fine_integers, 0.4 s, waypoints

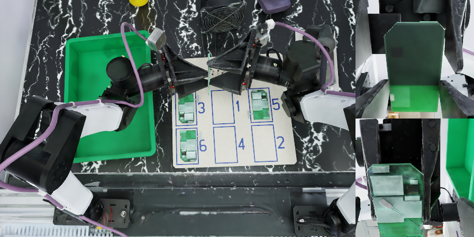R 328 -6 179, 28 96 -4, -3 -3 -100, 86. L 310 21 189, 33 -94 0, 1 0 100, 43. Camera 3 11 850, 29 9 -95, 4 -100 -8
32794,-648,17907,-15977,2446,-2078,8601,31049,2085,18851,15563,2676,2565,4315

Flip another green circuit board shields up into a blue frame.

33705,-571,18853,-15826,2520,-2406,8618,31046,2086,18867,15552,2661,2578,2934
